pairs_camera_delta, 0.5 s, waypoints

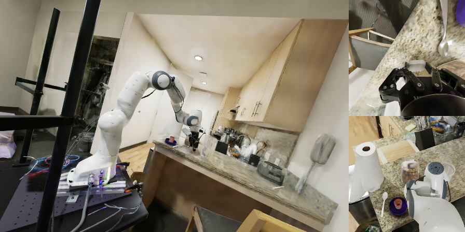R 160 288 1003, -9 97 22, -28 -24 93, 59. Camera 344, 30 -95 -8

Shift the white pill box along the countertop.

position x=-33 y=-8 z=-36 rotation rx=+8.4 ry=-20.4 rz=-1.4 grip=-40
